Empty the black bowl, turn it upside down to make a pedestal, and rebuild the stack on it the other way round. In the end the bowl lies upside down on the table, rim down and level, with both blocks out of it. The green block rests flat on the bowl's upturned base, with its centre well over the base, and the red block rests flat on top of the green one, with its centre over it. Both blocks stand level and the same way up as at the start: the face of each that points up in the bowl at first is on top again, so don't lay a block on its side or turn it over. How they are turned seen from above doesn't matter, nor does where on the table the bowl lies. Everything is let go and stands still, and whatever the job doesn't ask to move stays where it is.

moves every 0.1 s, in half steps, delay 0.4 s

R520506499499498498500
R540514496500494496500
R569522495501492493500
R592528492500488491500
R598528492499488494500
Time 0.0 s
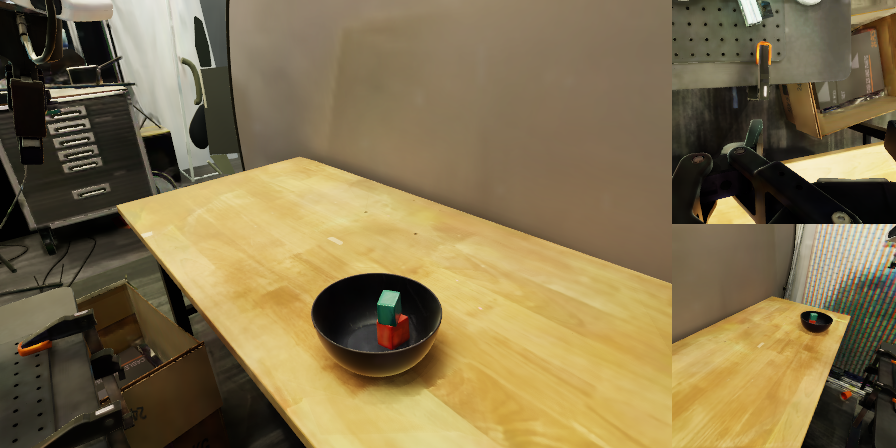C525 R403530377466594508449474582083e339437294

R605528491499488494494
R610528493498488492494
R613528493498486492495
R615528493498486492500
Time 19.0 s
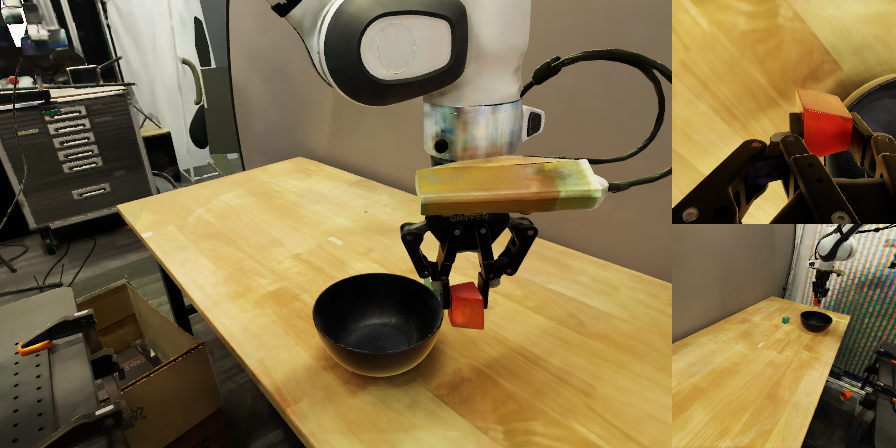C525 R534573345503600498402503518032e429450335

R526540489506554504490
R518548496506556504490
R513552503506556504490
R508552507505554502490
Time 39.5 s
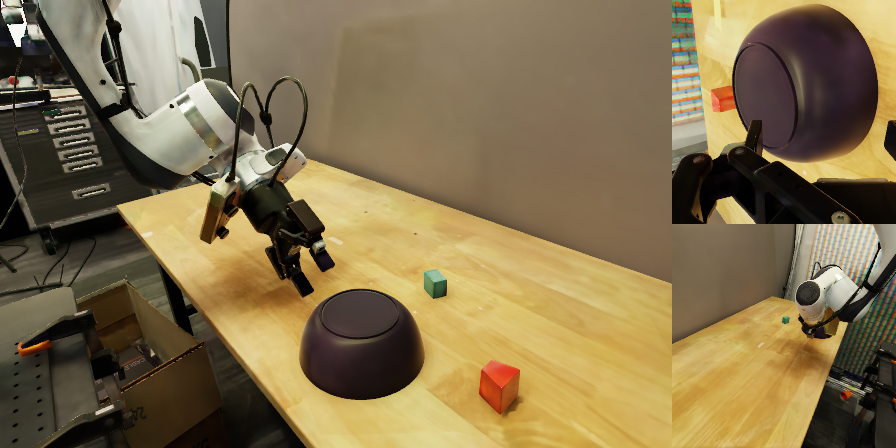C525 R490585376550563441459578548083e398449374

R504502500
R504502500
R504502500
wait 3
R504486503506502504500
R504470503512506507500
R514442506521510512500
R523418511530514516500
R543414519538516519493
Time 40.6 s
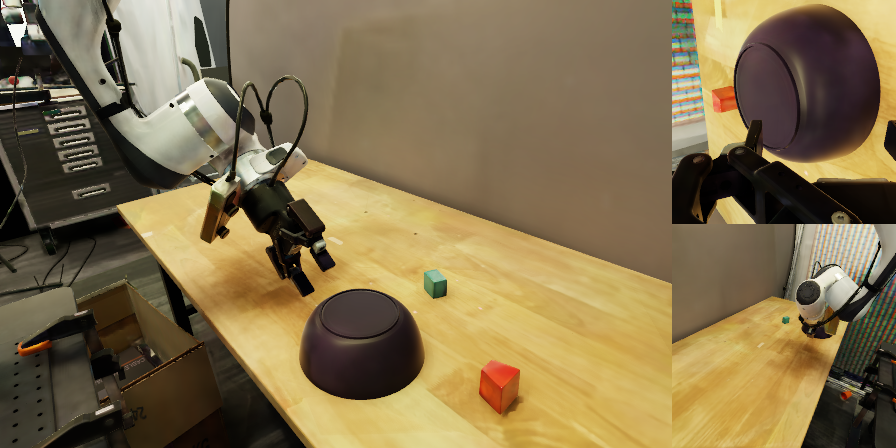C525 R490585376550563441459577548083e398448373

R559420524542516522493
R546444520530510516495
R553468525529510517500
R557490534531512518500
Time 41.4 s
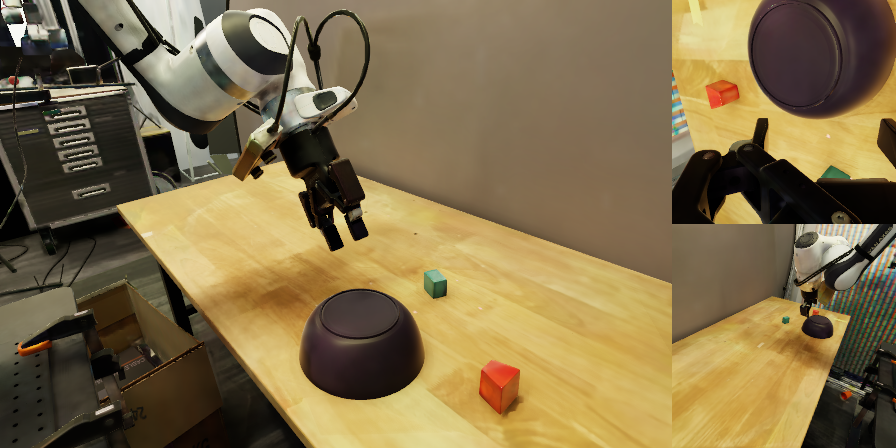C525 R503570379531585457458552574075e403441359

R570520537523510515500
R573526540527512518500
R559522538521508516500
R560526535521510516495
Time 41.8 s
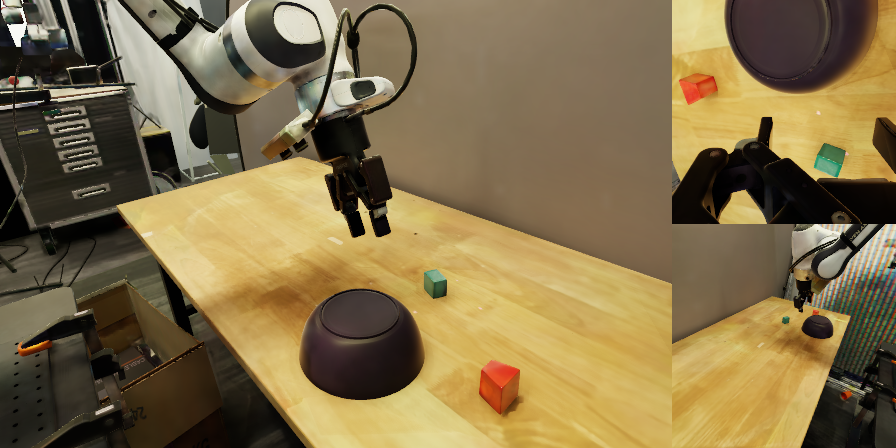C525 R512570383522592469460538584070e409444358

R553528534520510519495
R547530537520510519500
R535524530512506516500
R527524527512504514500
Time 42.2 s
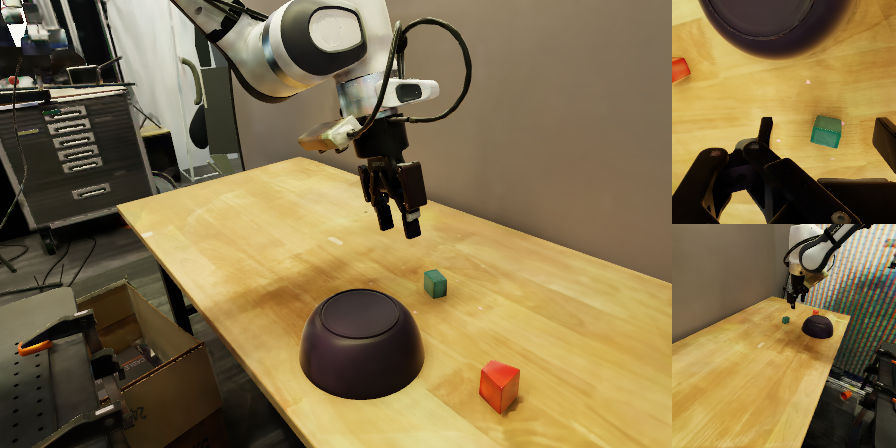C525 R522572386516597481464524590069e418449357

R520522528512504514500
R516520528512504514500
R514518524510504515500
R511516522509502513500
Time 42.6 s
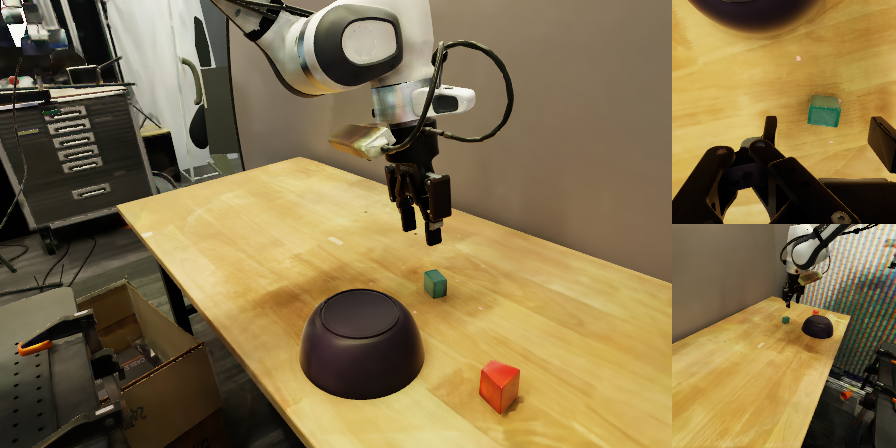C525 R529575389510599489467513593064e424454356

R508516521509502513500
R508516521508502512500
R506514522506502513500
R503512519505500511500
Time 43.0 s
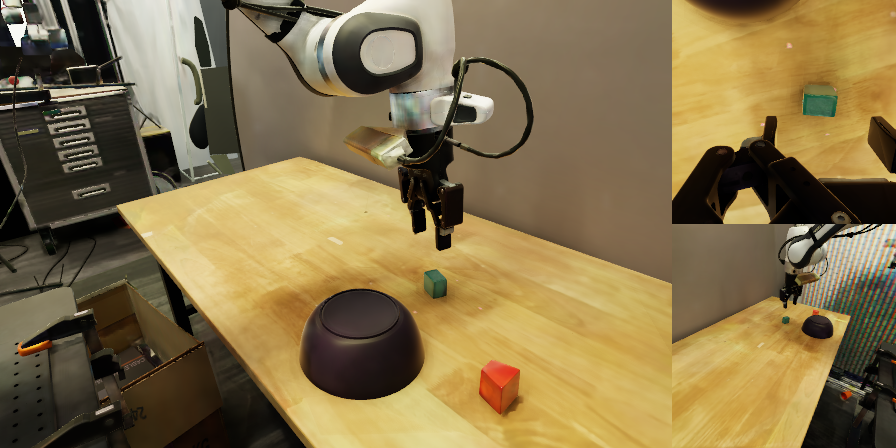C525 R533577391506600496469506595064e429459355

R498508519504500512500
R493506517503500510500
R490504516502498508500
R487504515502498508500
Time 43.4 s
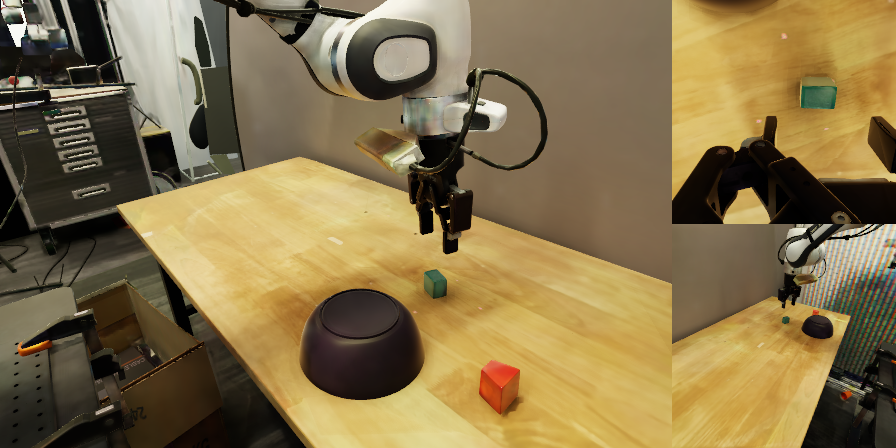C525 R536579392504600499471503596064e431461355

R487504513502498508500
R489502510501498506500
R496502504
hold
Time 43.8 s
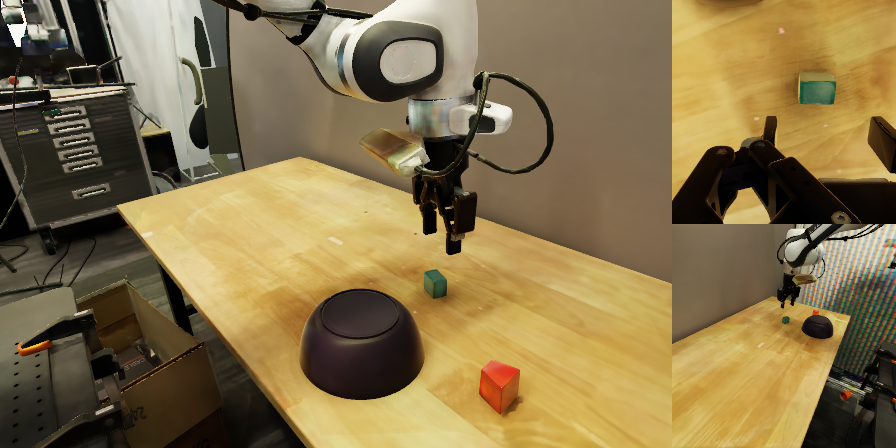C525 R536579392503600499471502596064e432462354

hold
hold
hold
hold
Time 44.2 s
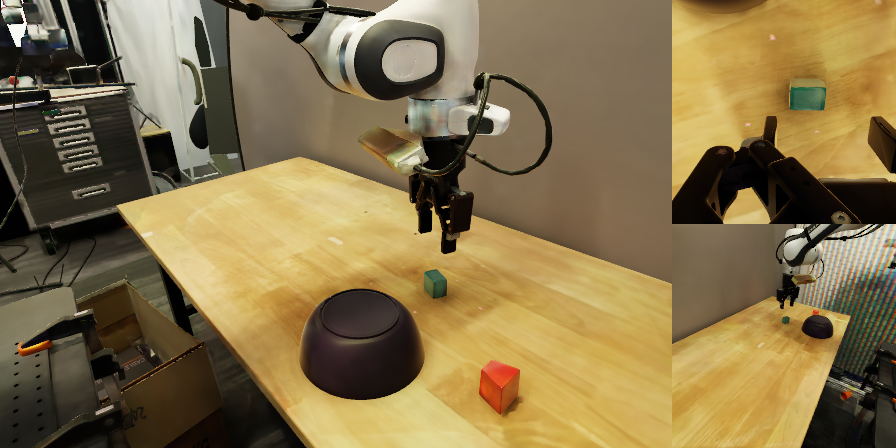C525 R535579394500600500470500595064e433463354

hold
R502520499500504500500
R503542496
R506564495500508500500
R511578495499510498500
R515578499500508496500
R517572503502508495500
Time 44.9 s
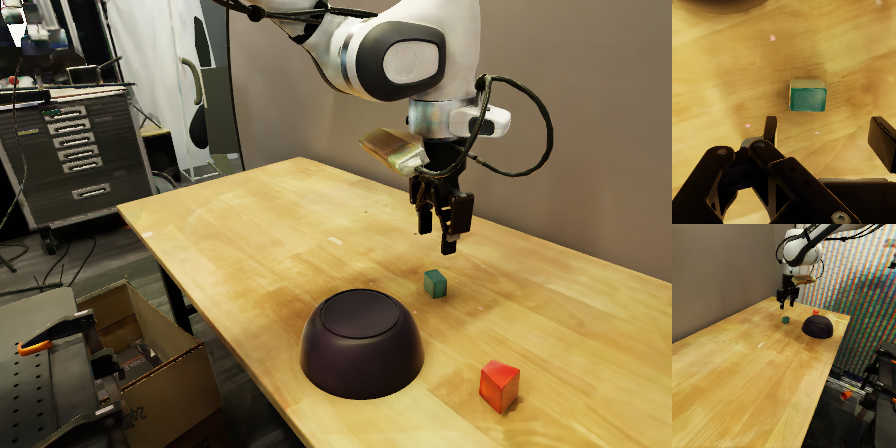C525 R534581393500600500470500596064e433465355

R518562505501508493500
R517556507501506493500
R517538507501506493500
R515522508502506495500
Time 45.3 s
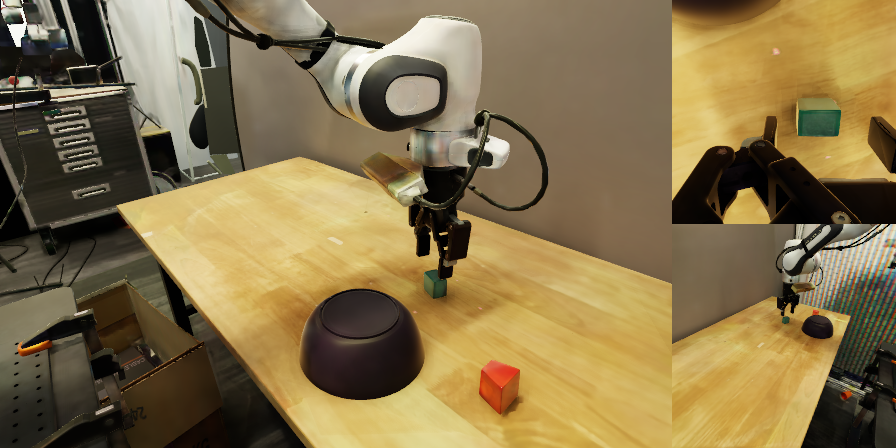C525 R533592392497600499472500596064e436469356

R514508506502506495460
R514502506502506495460
R512500505502506495460
R509500505502506495460
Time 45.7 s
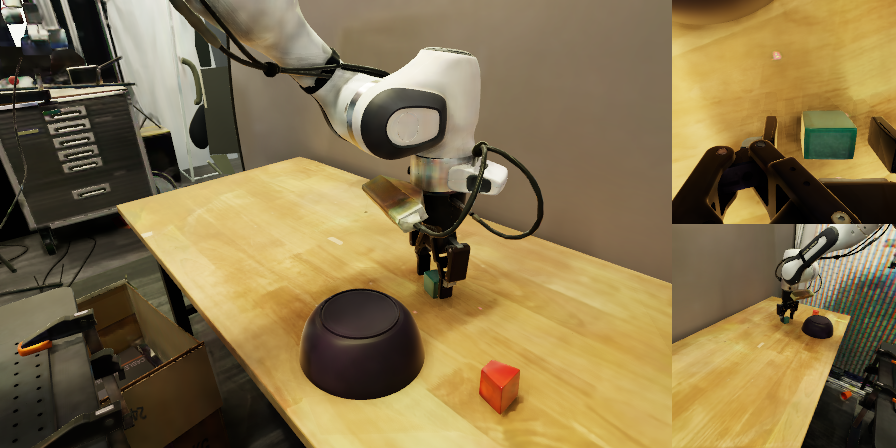C525 R534599392498600499472500596064e438474356

R508502503502506495460
R505504502500504496465
R500480500499502498466
R497456499499500498466
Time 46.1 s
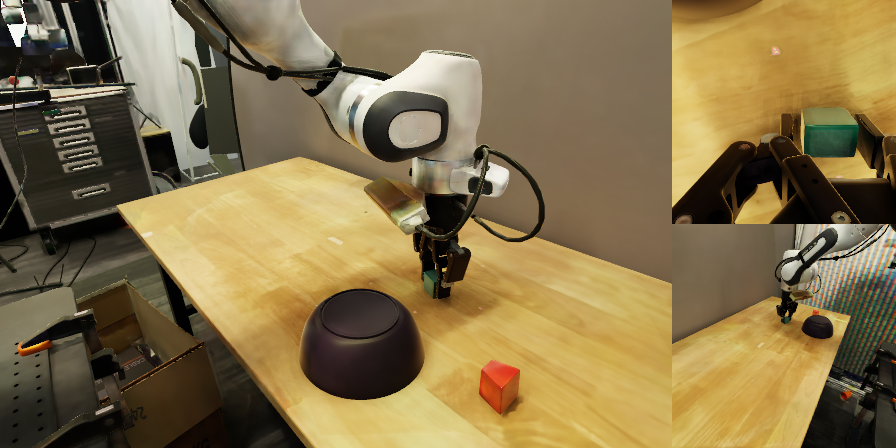C525 R535599392499600500473500596034e438474356

R494416496499496498466
R490378494498492501490
R462366468496486502490
R428370440496480504490
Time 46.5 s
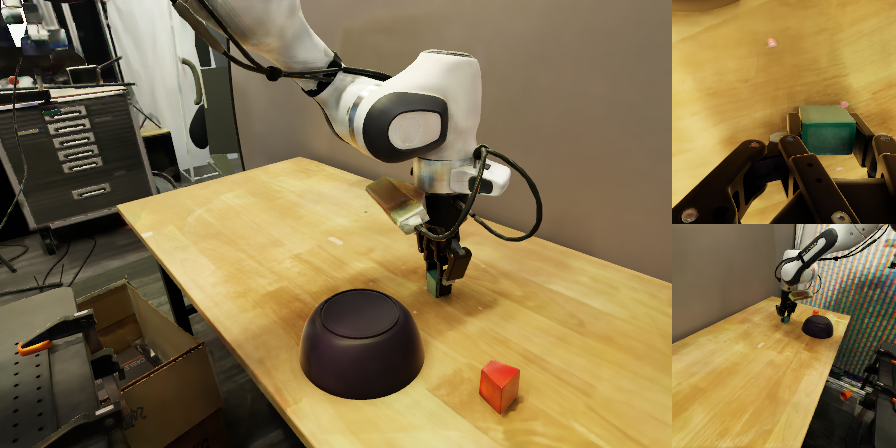C525 R536598393500600500475500597034e438473356

R405406415494478505490
R389442401492478506490
R388468399494478505490
R390482403495478503490
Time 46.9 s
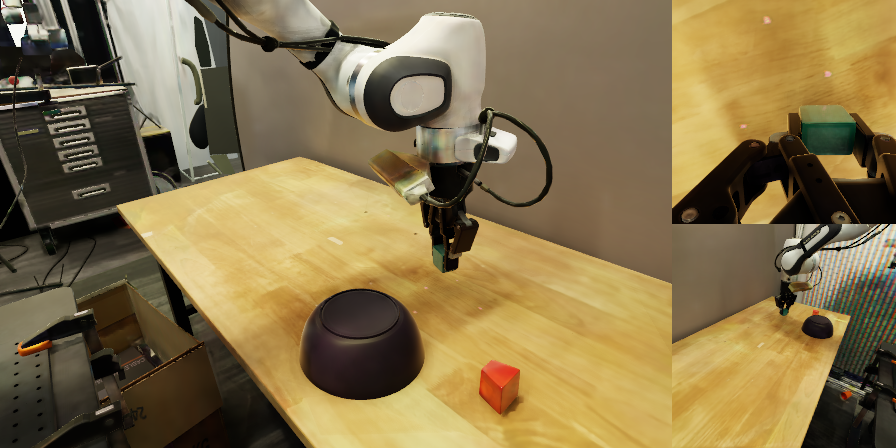C525 R538584394503600502473498596034e434466354

R393486405496478500490
R395484409496478500490
R399482412496478500490
R403480416496478500490
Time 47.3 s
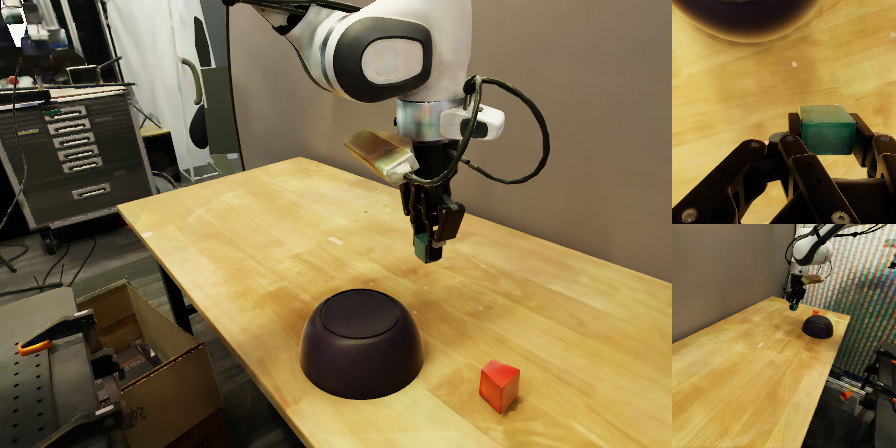C525 R527578383500600502466499594034e428454349

R414480424497480499490
R424482432497482499490
R439482448497484499490
R449490456497486499490
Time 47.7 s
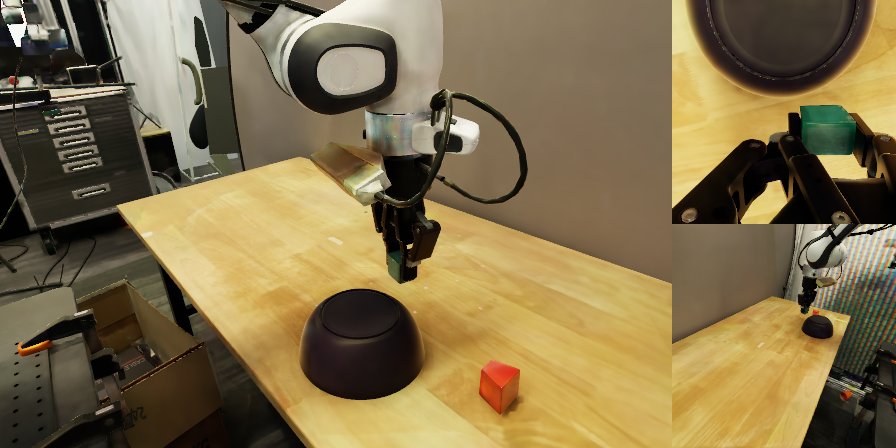C525 R516579373500600501460499592034e422447345

R458496465496486497490
R464502467496488497490
R469504469497488499490
R472502469497488499490
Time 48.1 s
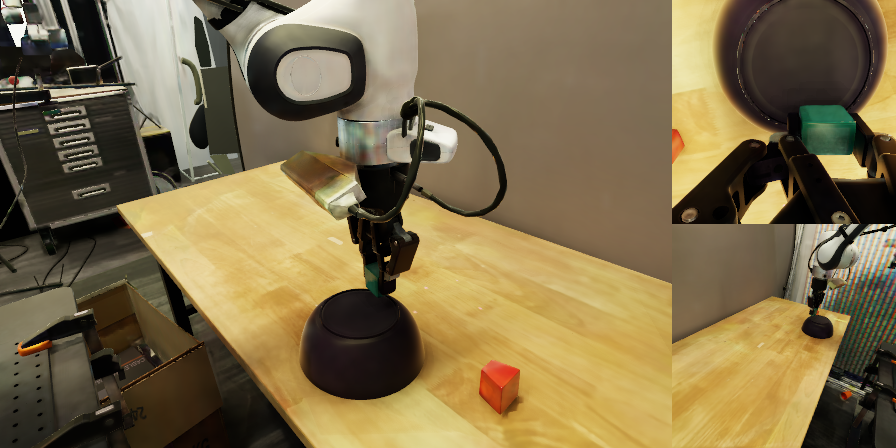C525 R509579367500600501456499590034e418442341

R474500470497490499490
R474500470497490499490
R474500475497490499490
R478496478497490499490
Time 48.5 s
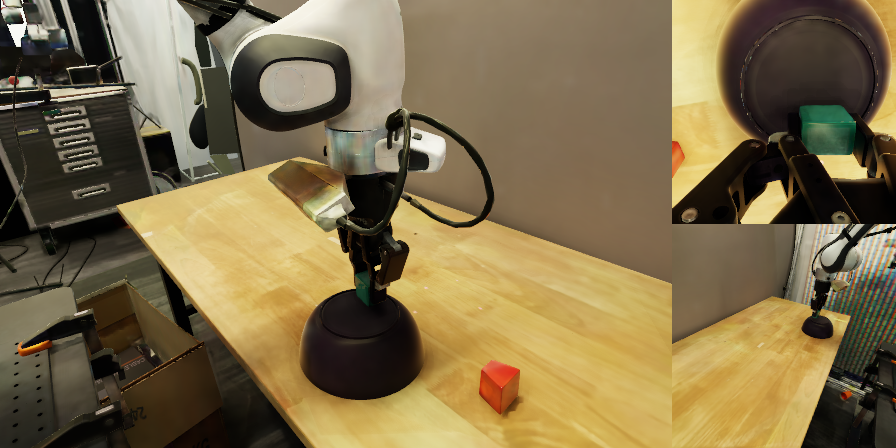C525 R506581365500600501454499589034e417442341

R479494479497490499490
R479494479497492499490
R479494479498492501490
R480494481496492502490
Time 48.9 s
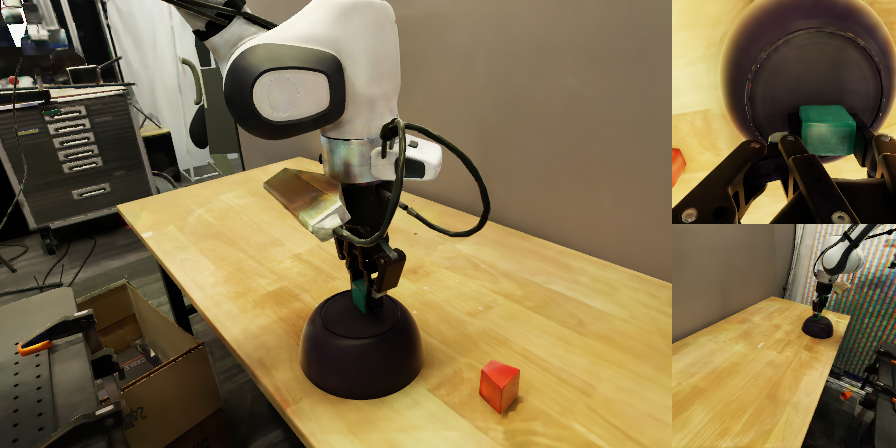C525 R505582364501600501453499588034e417441341

R480494481496492502490
R480494481496494502490
R484494486
R491494491
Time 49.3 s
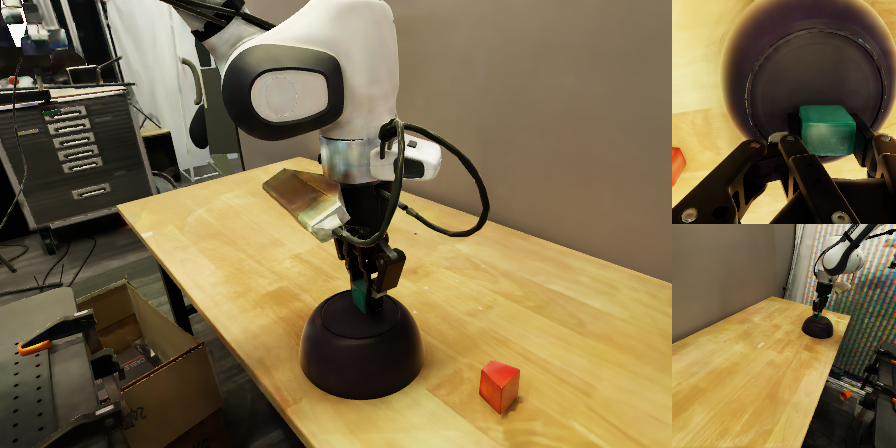C525 R505582363501600501453499588034e417441340

R498494496
R505494502
R506496504
R506498504
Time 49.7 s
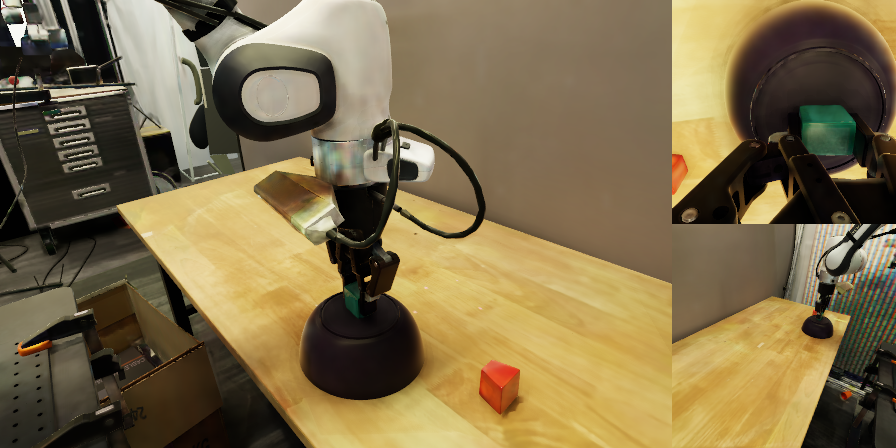C525 R502582361500600500450500587034e416440340

R504500503
R504500503
R504500503
R504500503
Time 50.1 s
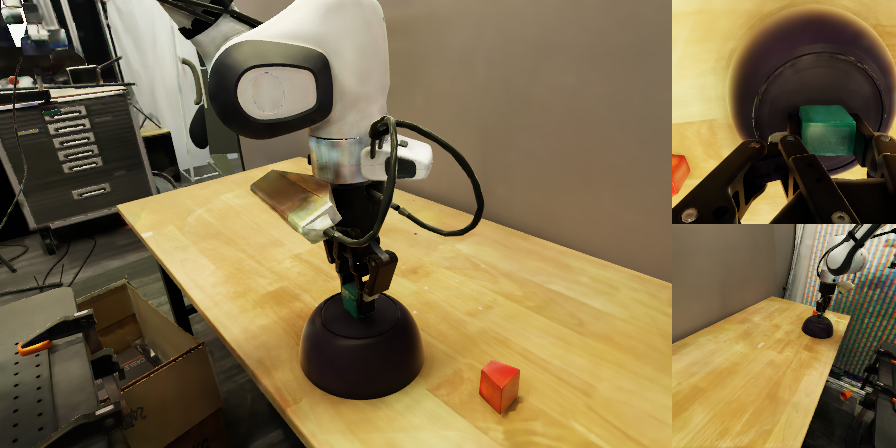C525 R502581361500600500450500587034e415440339

R504500503
R504500503
hold
hold
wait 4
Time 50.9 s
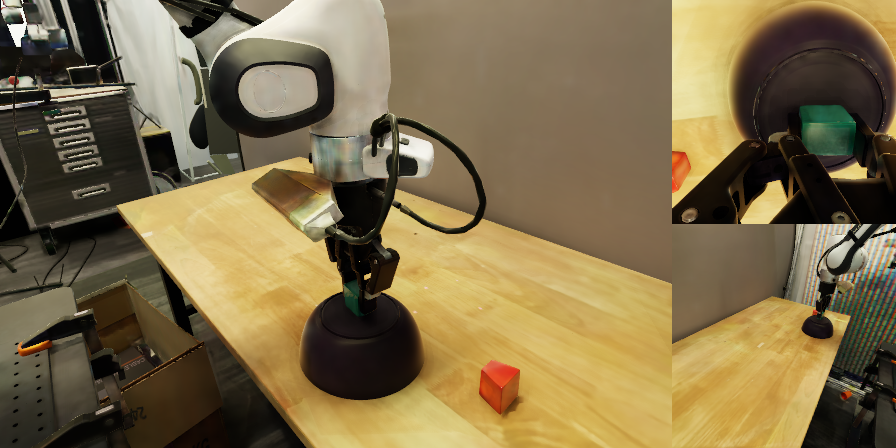C525 R503581361501600500450501587034e415440339

hold
R500504500500500500522
R500504500500500500522
R500504500500500500522
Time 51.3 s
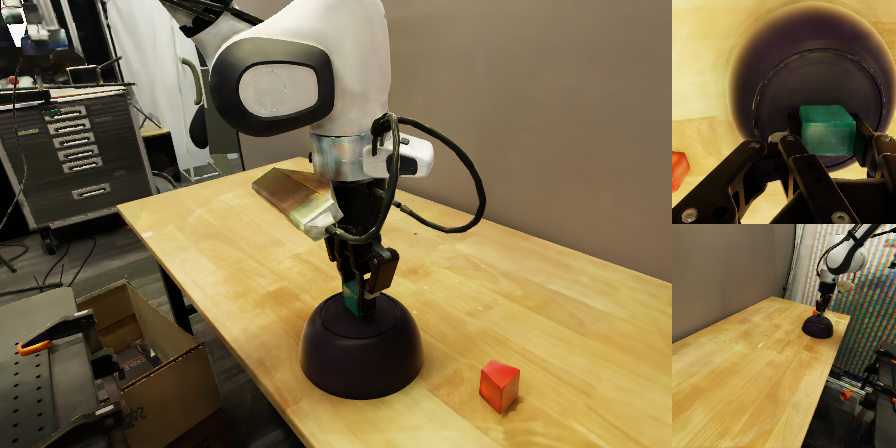C525 R502581361500600500450500587034e415440339

R503504501500500500516
R503474501500500500508
R503446501
R526440485502496499500
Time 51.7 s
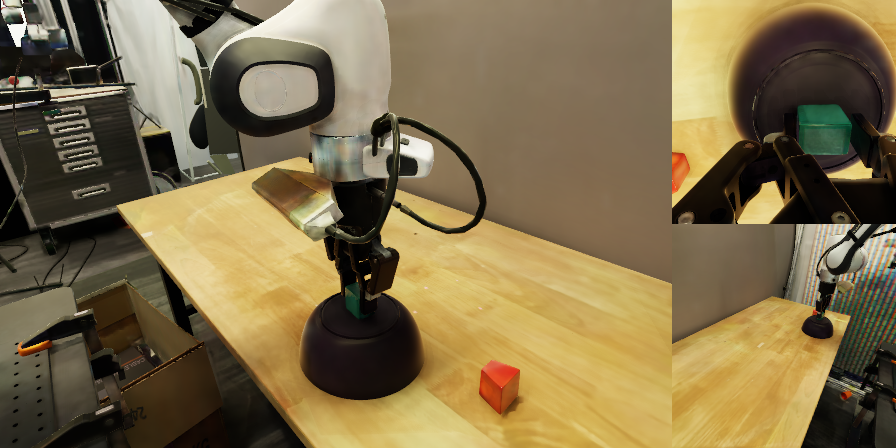C525 R502581361500600499450500587048e415440339

R546440471501492497500
R561448457502490499500
R572466447500488500500
R580482445500486500500
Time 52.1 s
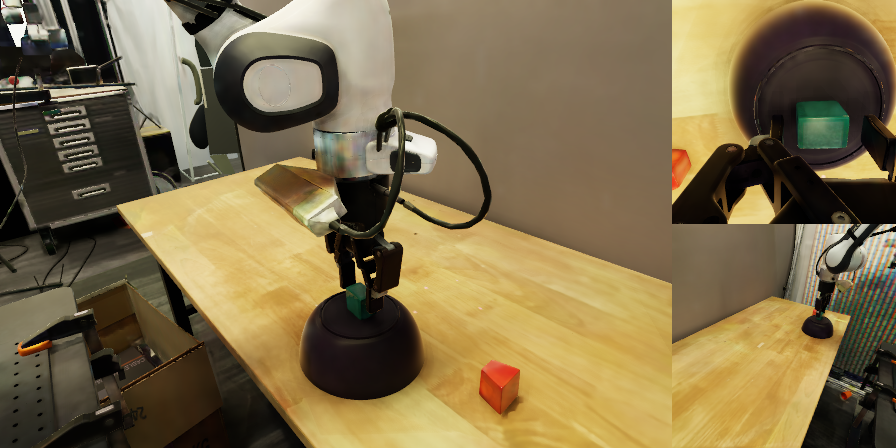C525 R504578361500600499450500587056e415440339

R585496447501486502500
R568508462501488502500
R570514466501488502500
R574516466503488501500
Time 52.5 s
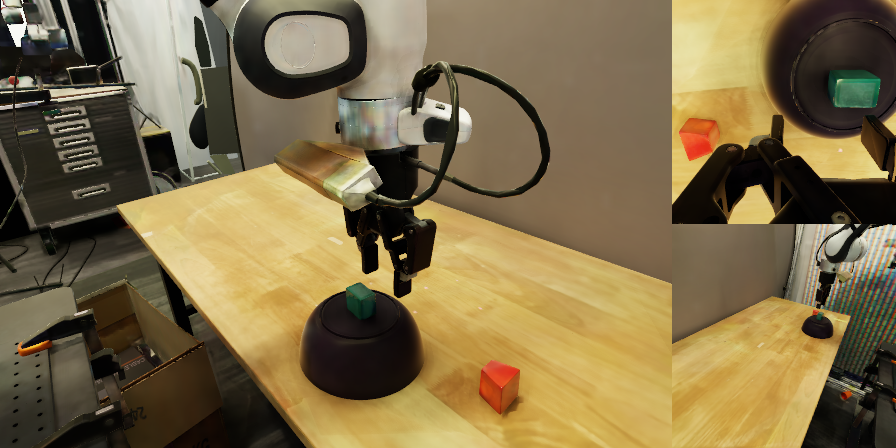C525 R515570354501600499446501584056e417440337

R580516463503488501500
R569512468503490501500
R563518474505492502500
R553522481505492502500
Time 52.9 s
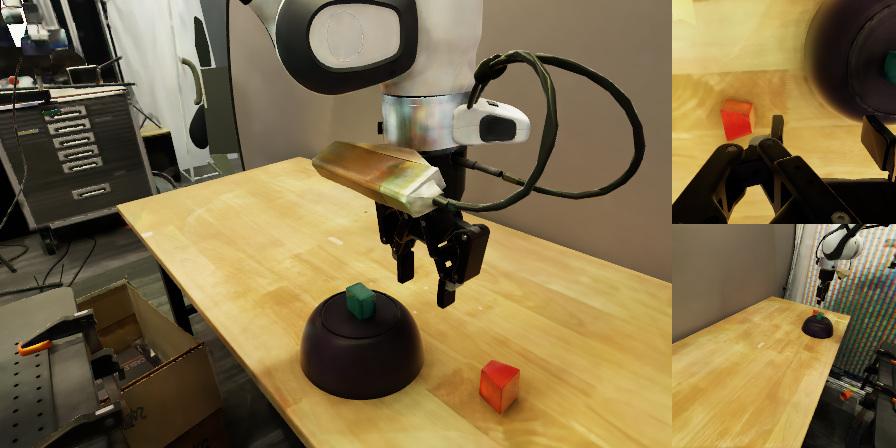C525 R524571348501600498442502582056e422444336

R547524486505492502500
R540522491507494501500
R536518496507494501500
R530514498507494501500
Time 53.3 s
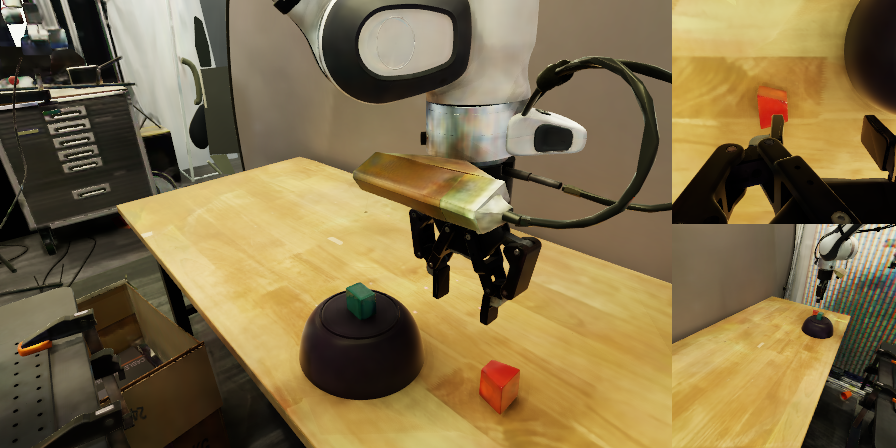C525 R532573342501600497439503579056e428449336

R525512501507496501500
R523510502509496500500
R521510501509496500500
R521510501509496500500
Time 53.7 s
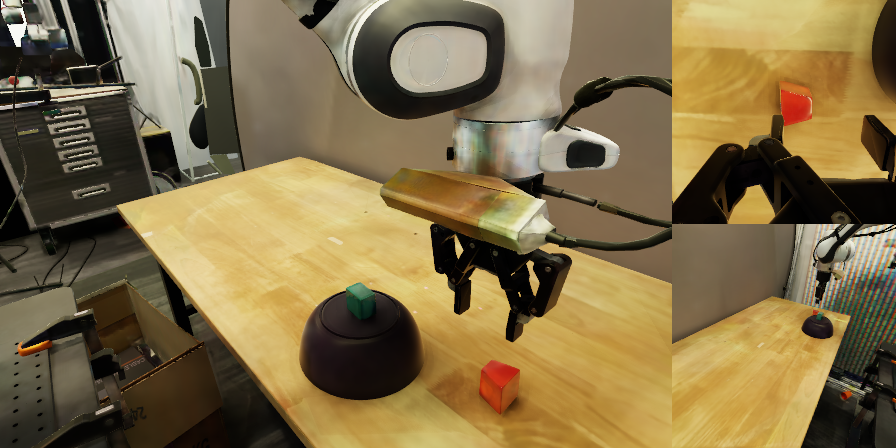C525 R537576340501600496437503578056e432453335

R517508503510498502500
R512504507510498502500
R509502509509498500500
R505500511509498500500
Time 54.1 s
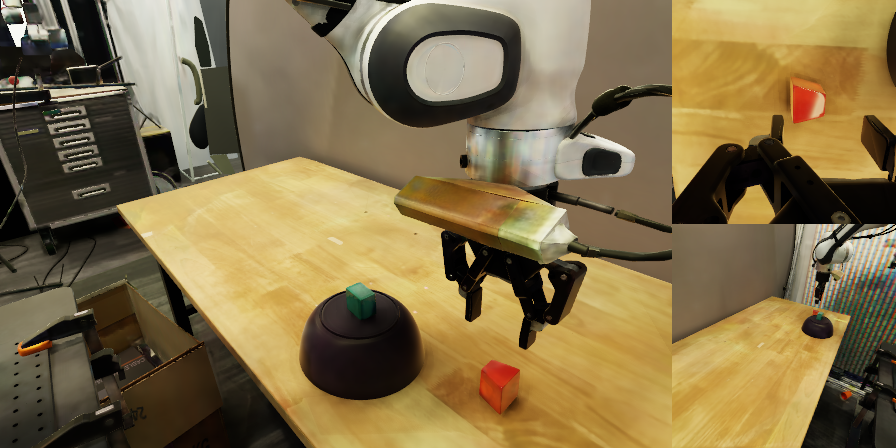C525 R540578338501600496436504577056e434456335

R504500512509498500500
R503500510509498500500
R504500507507498501500
hold
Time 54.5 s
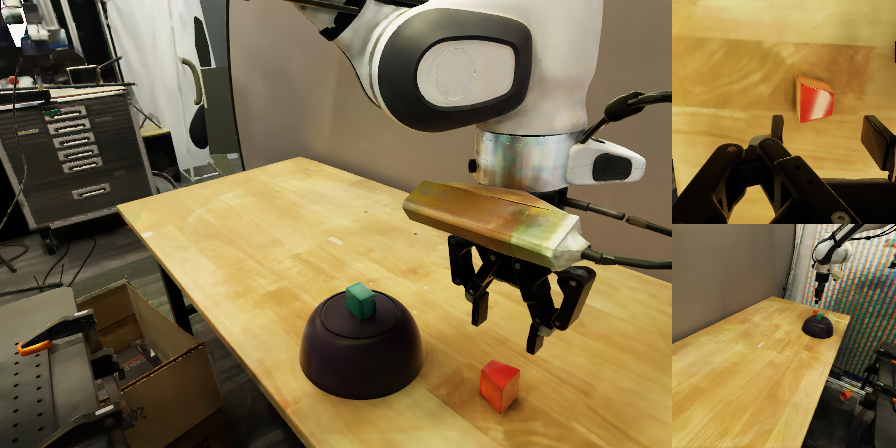C525 R541578338501600496436503577056e435457335

hold
hold
hold
hold
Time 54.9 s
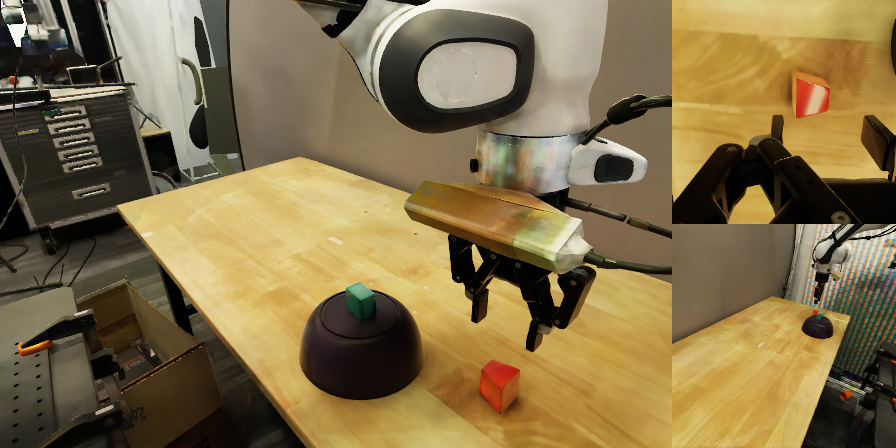C525 R541578339500600499435501576056e435457334

hold
hold
hold
R501520497
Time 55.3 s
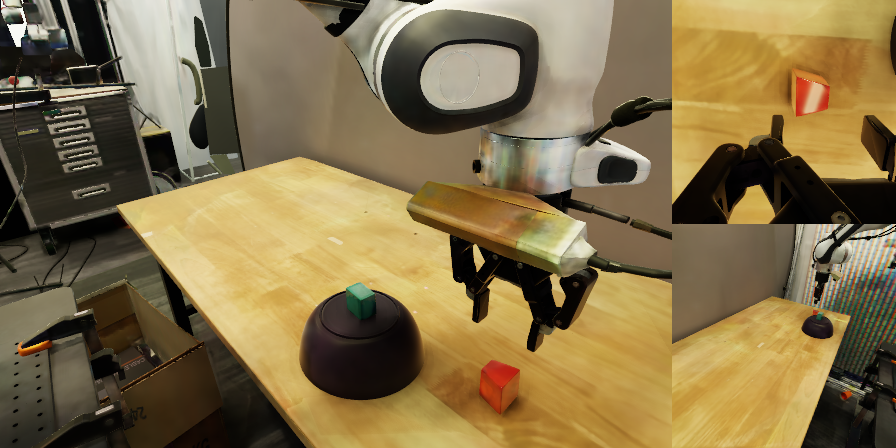C525 R541578339500600500435500576056e436458333

R503542496500498500500
R503560496
R507570496499496498500
R514568497
R515564499501498493500
R518560500501498493500
R515556499501500493500
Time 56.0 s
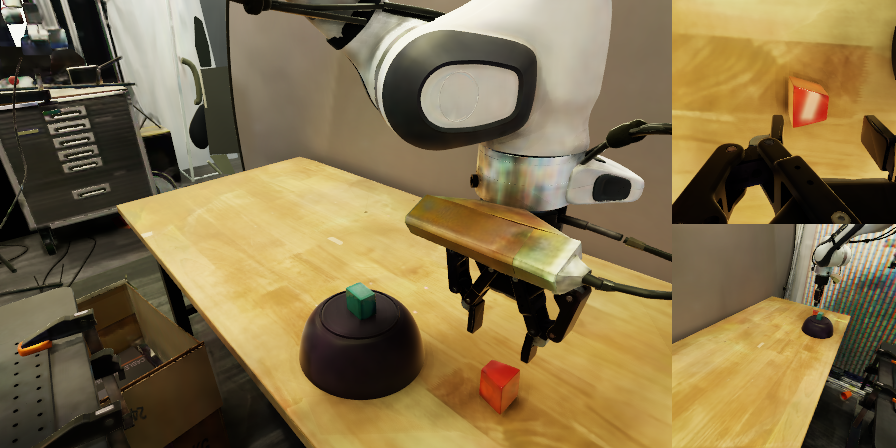C525 R540585339498600500435499576056e437460334

R515538499501500493500
R515522499501500493500
R516508501501500493460
R514500502501500493460
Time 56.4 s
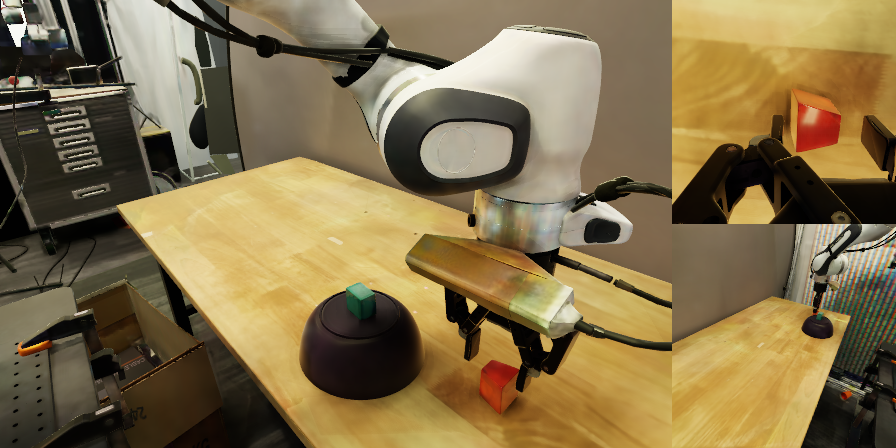C525 R540594339497600499434499575056e440465334

R513500500502500495460
R509502500502500495460
R504502500501500497465
R500502500499500498468
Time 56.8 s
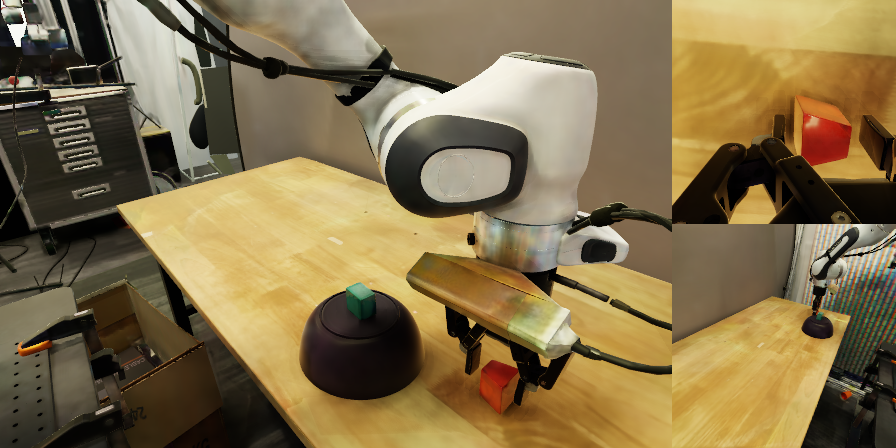C525 R541597339498600499434500575044e442467334

R497480499500500500468
R496458500500498500468
R496420500
R493384499
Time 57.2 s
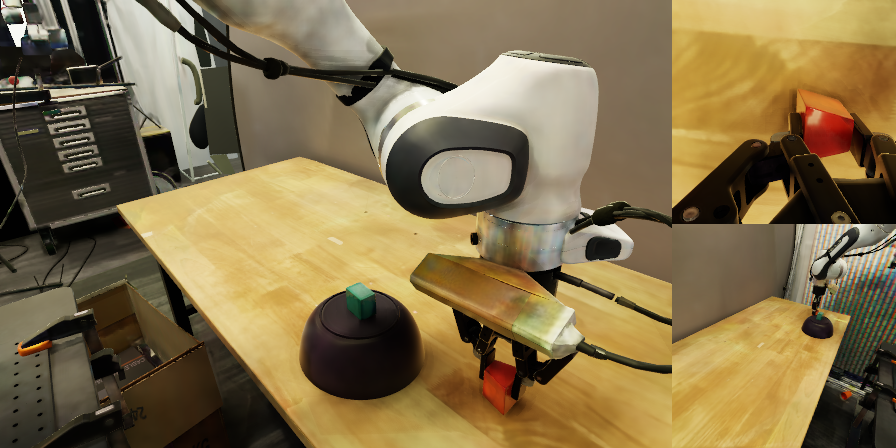C525 R542596339500600500434500575032e442467334

R483356502
R471344501498500505490
R437358513496500506490
R407380524495500507490
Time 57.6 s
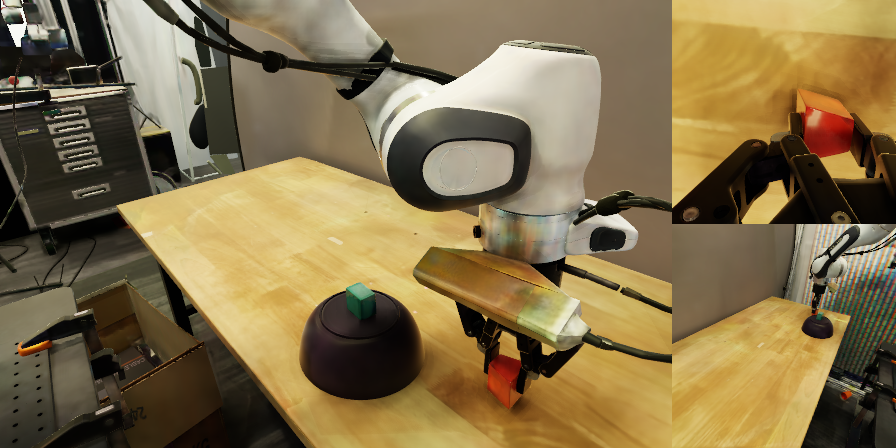C525 R544591339503600501434501575032e440464334

R381424534495500507490
R367456539493502508490
R369476533493504508490
R376486530491504504490
